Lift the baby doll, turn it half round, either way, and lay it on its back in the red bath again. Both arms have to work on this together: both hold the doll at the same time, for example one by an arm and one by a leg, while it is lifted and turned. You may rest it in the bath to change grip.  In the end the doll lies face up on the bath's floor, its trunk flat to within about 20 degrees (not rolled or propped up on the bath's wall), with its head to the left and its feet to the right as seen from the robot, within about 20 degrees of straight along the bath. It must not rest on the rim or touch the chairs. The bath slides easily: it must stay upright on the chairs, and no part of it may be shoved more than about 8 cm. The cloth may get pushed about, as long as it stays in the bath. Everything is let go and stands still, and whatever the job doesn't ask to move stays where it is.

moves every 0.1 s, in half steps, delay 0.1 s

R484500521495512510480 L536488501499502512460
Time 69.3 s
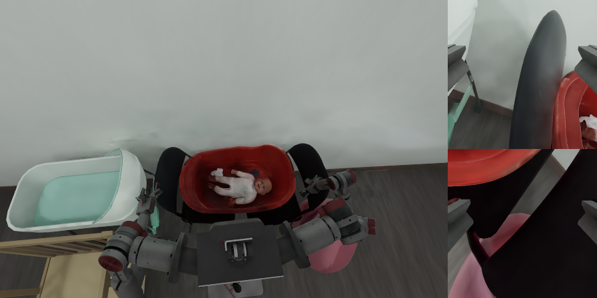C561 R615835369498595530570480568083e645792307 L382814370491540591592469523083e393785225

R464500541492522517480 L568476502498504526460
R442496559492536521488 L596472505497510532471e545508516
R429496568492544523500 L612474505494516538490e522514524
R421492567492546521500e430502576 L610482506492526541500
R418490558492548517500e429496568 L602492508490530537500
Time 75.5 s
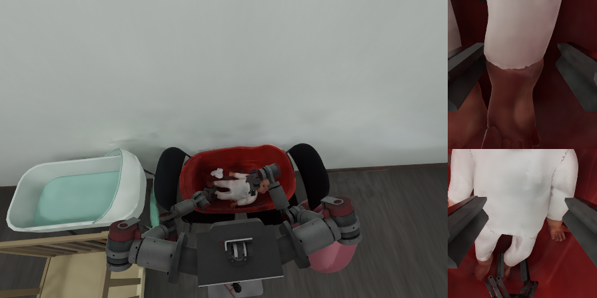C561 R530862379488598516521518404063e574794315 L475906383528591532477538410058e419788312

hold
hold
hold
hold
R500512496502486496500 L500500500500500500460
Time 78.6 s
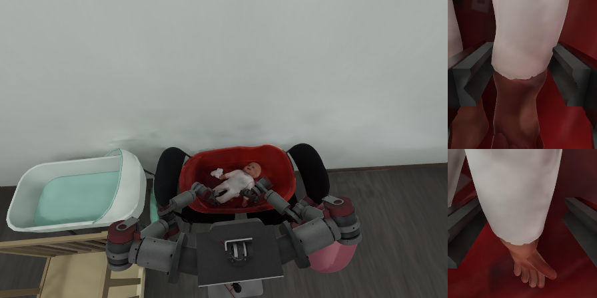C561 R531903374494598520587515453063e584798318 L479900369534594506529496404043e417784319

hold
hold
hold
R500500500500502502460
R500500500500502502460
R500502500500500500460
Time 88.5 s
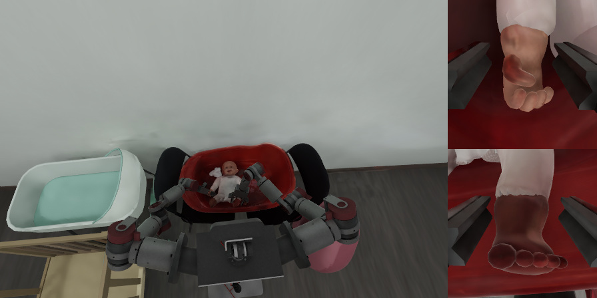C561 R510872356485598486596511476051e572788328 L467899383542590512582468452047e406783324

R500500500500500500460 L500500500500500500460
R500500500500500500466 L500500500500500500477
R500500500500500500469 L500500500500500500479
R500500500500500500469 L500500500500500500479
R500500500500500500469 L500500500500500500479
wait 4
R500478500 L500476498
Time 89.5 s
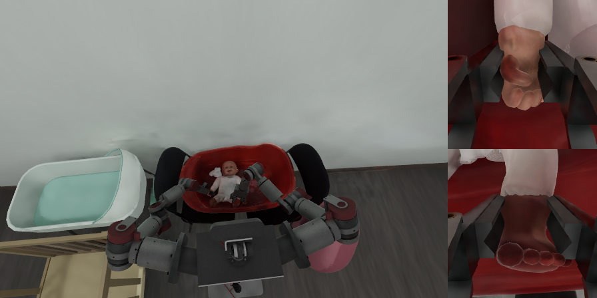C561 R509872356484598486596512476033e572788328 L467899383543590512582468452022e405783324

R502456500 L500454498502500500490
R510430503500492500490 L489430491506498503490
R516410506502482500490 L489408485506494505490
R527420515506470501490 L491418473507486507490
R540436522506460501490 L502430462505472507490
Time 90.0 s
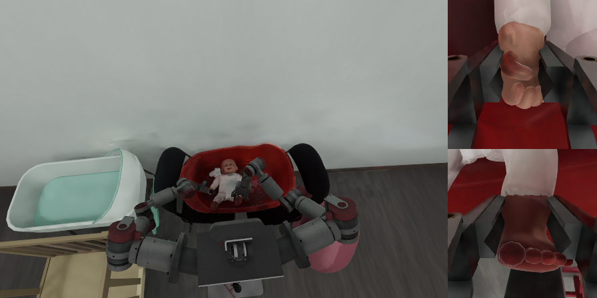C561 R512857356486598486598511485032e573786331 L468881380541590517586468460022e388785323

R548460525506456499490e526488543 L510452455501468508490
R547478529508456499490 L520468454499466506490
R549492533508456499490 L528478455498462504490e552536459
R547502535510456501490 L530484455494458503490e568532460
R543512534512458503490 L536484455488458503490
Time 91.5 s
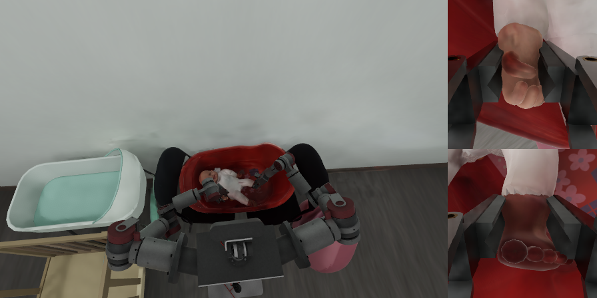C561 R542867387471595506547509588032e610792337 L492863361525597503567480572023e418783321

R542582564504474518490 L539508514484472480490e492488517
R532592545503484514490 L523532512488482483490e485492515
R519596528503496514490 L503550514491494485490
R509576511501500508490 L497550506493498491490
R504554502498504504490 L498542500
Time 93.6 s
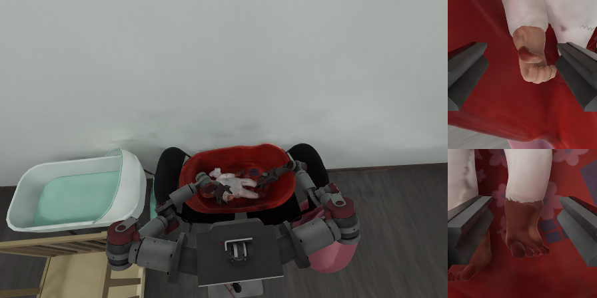C561 R553887398455589504530511595056e616791338 L496866363542591495549482586057e413782324

R553404497 L455416510e441486529
R548400499 L453420510
R546400498 L457420508
R528444501 L477454506
R512486503 L493488505
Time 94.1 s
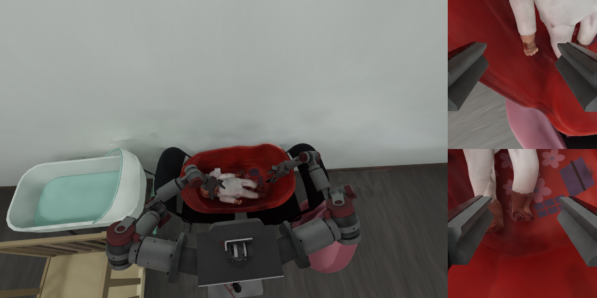C561 R564862397455589504530511595056e631788337 L486845365541591495549482585057e401779329

hold
hold
hold
hold
hold
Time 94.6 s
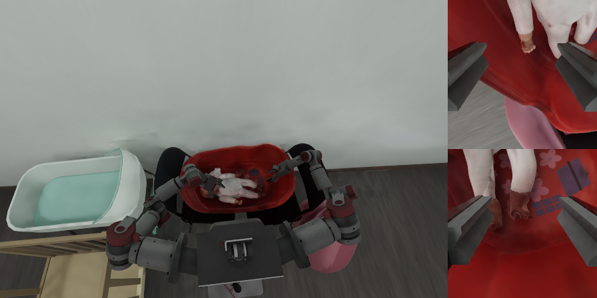C561 R565861398455589504530510595056e632788337 L485844365542591496549482585057e401779330

hold
hold
hold
hold
hold
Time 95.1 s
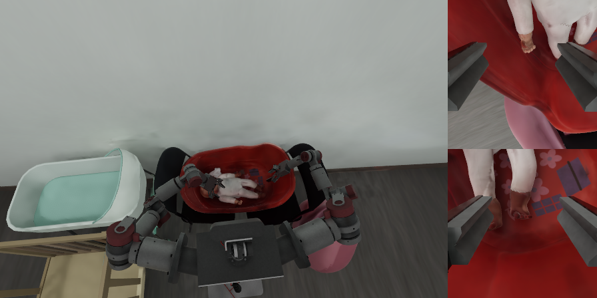C561 R565861398456589504530510595056e632788337 L485844365542591496549482585057e401779330

hold
hold
hold
hold
hold
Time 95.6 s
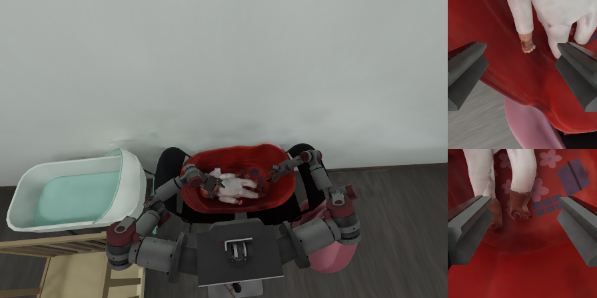C561 R565861398456589504530510595056e632788337 L485844365542591496549482586057e401779330

done
